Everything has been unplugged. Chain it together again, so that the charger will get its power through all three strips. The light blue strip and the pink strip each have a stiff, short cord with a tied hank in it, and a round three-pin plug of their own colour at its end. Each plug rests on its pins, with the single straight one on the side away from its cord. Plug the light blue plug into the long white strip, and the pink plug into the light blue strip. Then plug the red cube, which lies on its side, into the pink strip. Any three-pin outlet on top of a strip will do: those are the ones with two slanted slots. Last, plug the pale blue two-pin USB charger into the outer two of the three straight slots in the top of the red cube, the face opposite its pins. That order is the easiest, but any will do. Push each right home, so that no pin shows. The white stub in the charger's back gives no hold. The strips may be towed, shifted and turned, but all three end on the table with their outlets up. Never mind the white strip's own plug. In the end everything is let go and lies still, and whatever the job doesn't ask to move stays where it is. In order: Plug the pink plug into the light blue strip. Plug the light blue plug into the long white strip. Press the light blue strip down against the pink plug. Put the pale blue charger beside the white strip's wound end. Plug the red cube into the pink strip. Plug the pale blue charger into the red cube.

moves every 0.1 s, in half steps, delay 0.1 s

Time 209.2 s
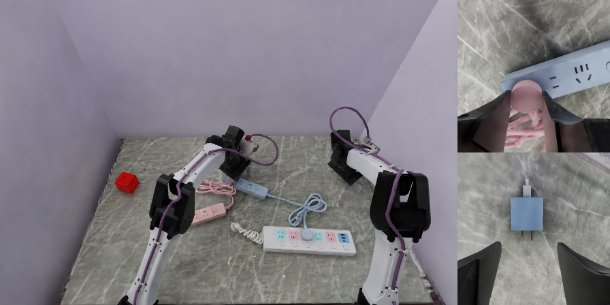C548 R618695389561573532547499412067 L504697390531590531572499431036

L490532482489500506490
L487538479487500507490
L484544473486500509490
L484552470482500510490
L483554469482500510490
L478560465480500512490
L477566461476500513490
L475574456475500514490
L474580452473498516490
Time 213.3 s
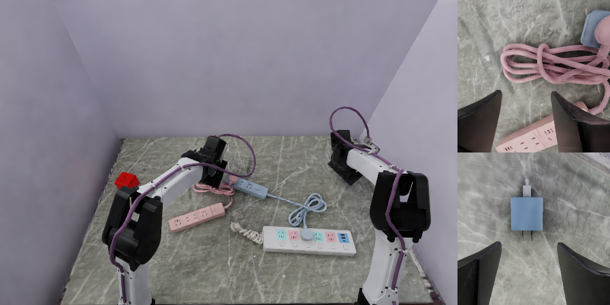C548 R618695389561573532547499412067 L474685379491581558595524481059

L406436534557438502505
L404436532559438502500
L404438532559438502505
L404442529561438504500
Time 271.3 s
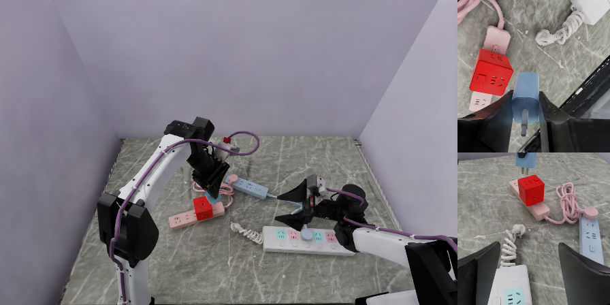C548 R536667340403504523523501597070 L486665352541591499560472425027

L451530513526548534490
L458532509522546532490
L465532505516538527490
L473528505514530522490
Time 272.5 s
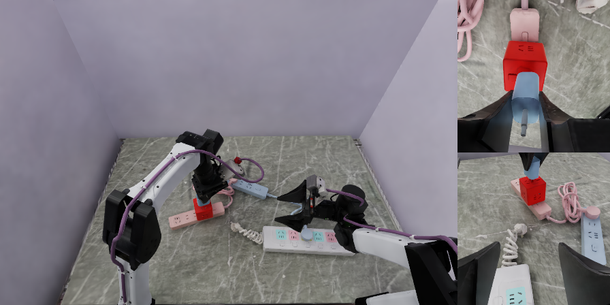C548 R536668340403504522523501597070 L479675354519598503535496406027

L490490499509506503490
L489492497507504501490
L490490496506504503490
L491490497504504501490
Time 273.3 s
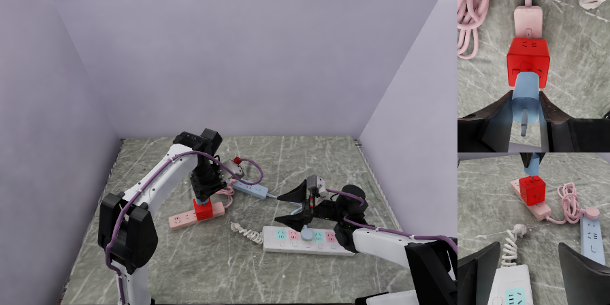C548 R536667340403504523523500597070 L478674354519598506532500405027

hold
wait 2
L500508500500506500490
L500514500500512500490
L500516500501516499490
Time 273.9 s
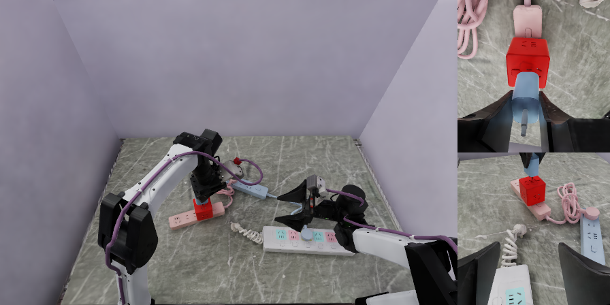C548 R536667340403504523523500597070 L478675354518598505529500404027

L501510501501514499490
L504502504503510497490
L506498503501506496490
L504498501
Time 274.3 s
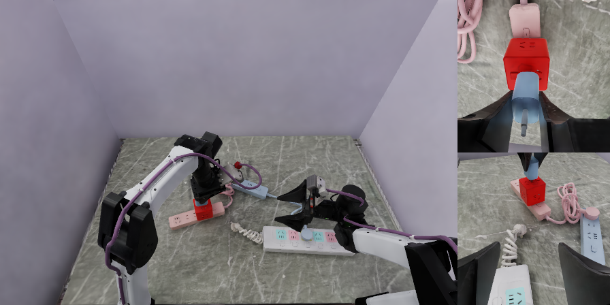C548 R536667340403504523523500597070 L478676354518598505525500403027

L506498500
L506498500
L506498500
L504498499
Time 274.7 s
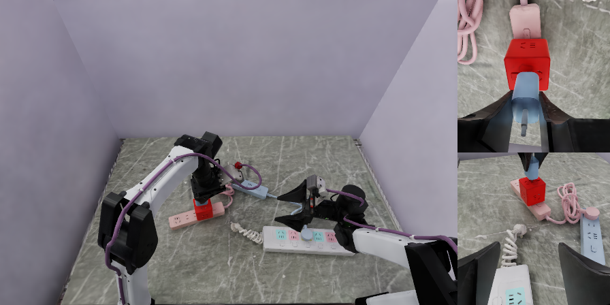C548 R536667340403504523523500597070 L478676354518598505524500403027

L503498500
hold
hold
hold
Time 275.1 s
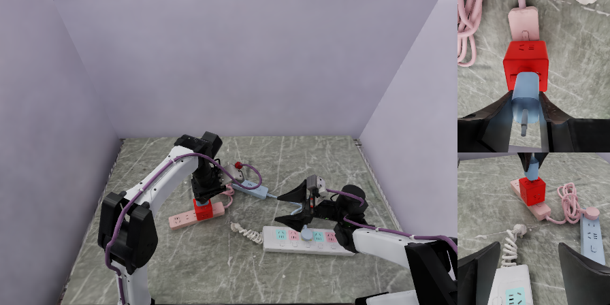C548 R536667340403504523523500597070 L478676354520598504524499403027

hold
hold
L497498503501498501490
L494498503
L494498503
L494498503
L494498503
L494498503
L494500503
L496500501
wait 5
L499504501
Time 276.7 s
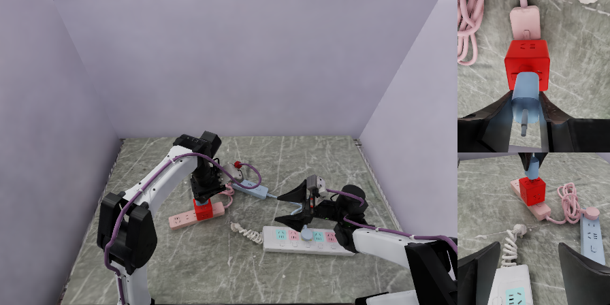C548 R536667340403504523523500597070 L478676354520598505524500403027

L500506500499498501490
L500508500
L500510500496498501490
L501512499
L500514497
L501516499494500503490
L500518497494500503490
L501520499492498503490
L501522499492498503490
L501526499493498501490
L501530499494500503490
L501534499496500501490
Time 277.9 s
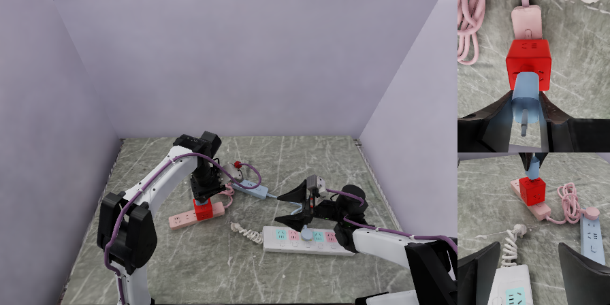C548 R536667340403504523523500597070 L478676355519598506525501403027

L500536497497500500490
L500500500500500500490
L500500500
L501494501
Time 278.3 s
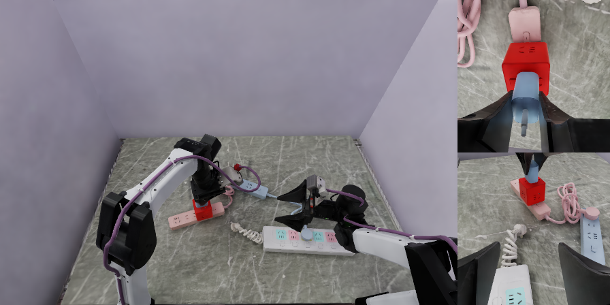C548 R536667340403504523523500597070 L478679354519598505525500403027

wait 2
L499504499497500500490
L499512496496500501490
L499520493493500501490
L499520493493500501490
L497526492492500503490
L497534489489500503490
L496542487487500504490
L497548486484500504490
L496548484484500504490
L494554483482500507490
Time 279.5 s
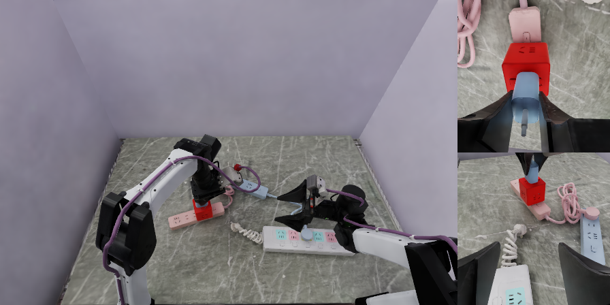C548 R536667340403504523523500597070 L478679354519598505525501403027

L493562479479500507490
L491568477477500509490
L493568476477500509490
L490574473473500510490
L488572472473500510490
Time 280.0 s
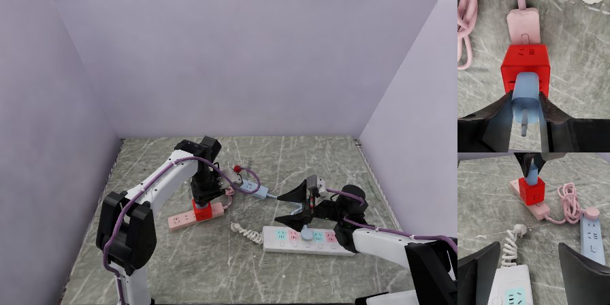C548 R536667340403504523523500597070 L478680354519598505524500403027

L488580469472500512490
L487580468470500513490
L484586465468500513490
L483594461466500515490
L500500500500500500490
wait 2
L500504500
L500504500499500501522
L500504500499500501522
L499504499499500501520
L501504499
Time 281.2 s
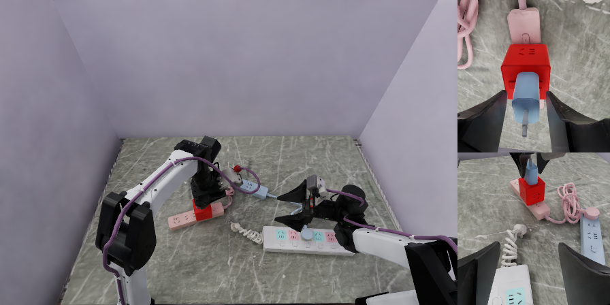C548 R536667340403504523523500597070 L477680354519598505525500403048

L501504499
L501504499
L501504499
L491458494
L482410490
L467382459499500499532
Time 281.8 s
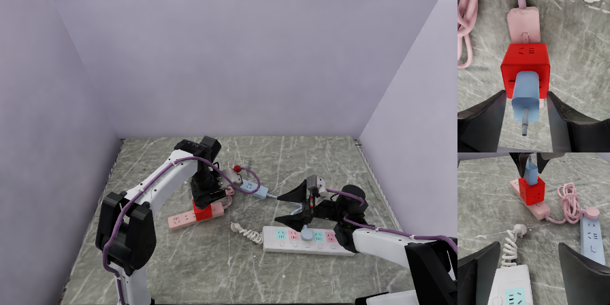C548 R536667340403504523523500597070 L477677354519598505525500403048

L451376427497500500532
L455420420493502501523
L470448440493504501500
L486480469493504501500
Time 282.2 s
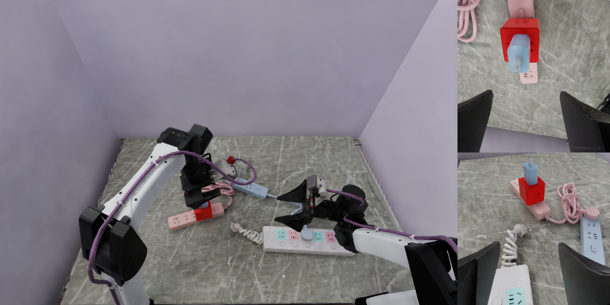C548 R536667340403504523523500597070 L472661347520598508526503403080

L493500485493504501500
L497502492494502500500
L497500494
L499500496
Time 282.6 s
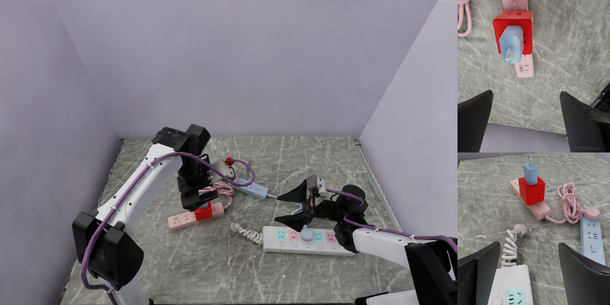C548 R536667340403504523523500597070 L471661345519598506525501403080

hold
hold
L506500500
L506500503
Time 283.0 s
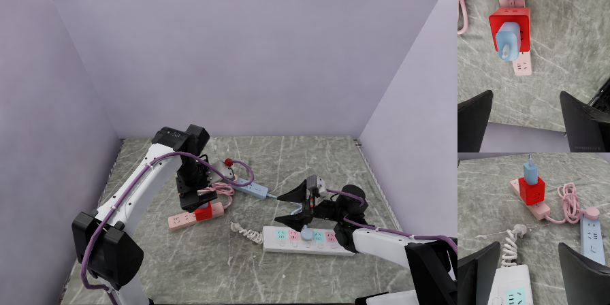C548 R536667340403504523523500597070 L471661345519598504525500403080

L504500501
L503500503
hold
hold
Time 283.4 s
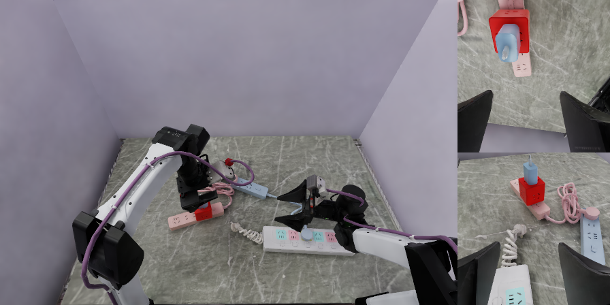C548 R536667340403504522523500597070 L471661345519598504525499403080

hold
hold
hold
hold
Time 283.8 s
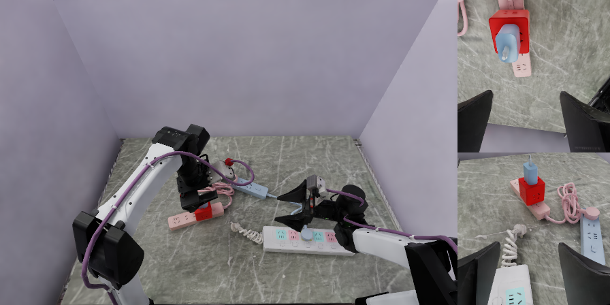C548 R536667340403504522523500597070 L471661345519598504525499403080

hold
hold
hold
hold
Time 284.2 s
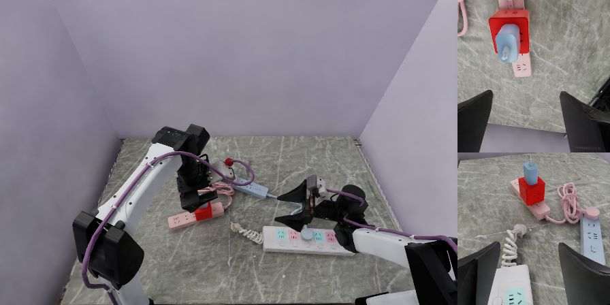C548 R536667340403504522523500597070 L471661345519598504525499403080

hold
hold
hold
hold
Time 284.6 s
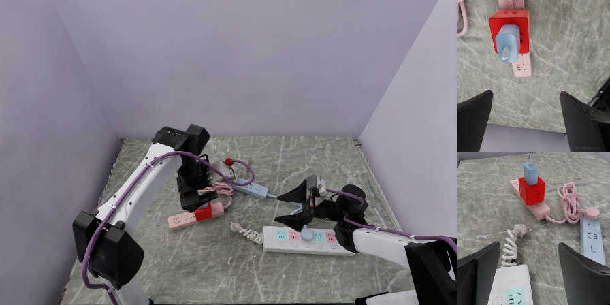C548 R536667340403504522523500597070 L471661345519598504525499403080

done
